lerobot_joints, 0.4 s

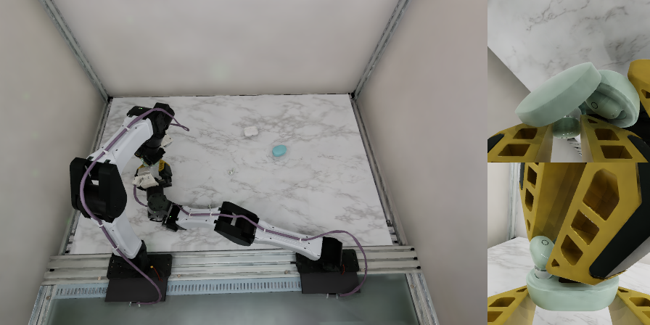R joints 74 176 142 53 63 -29, 336 287 98, 98 16 14, 13 -97 19, 57. L joints -12 104 86 -75 -27 21, 332 307 134, 5 45 -89, -56 -72 -40, 20. Camera -147 -17 938, 50 -2 -87, -3 -100 1
{"right_j1.pos": 74.2, "right_j2.pos": 176.3, "right_j3.pos": 141.7, "right_j4.pos": 53.2, "right_j5.pos": 62.6, "right_j6.pos": -28.5, "right_grip.pos": 60, "left_j1.pos": -12.4, "left_j2.pos": 104.2, "left_j3.pos": 86.3, "left_j4.pos": -75.3, "left_j5.pos": -27.2, "left_j6.pos": 20.8, "left_grip.pos": 21}

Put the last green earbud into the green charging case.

{"right_j1.pos": 74.3, "right_j2.pos": 176.4, "right_j3.pos": 141.6, "right_j4.pos": 53.7, "right_j5.pos": 62.4, "right_j6.pos": -28.3, "right_grip.pos": 17, "left_j1.pos": -12.7, "left_j2.pos": 104.2, "left_j3.pos": 84.3, "left_j4.pos": -73.5, "left_j5.pos": -27.7, "left_j6.pos": 21.3, "left_grip.pos": 16}
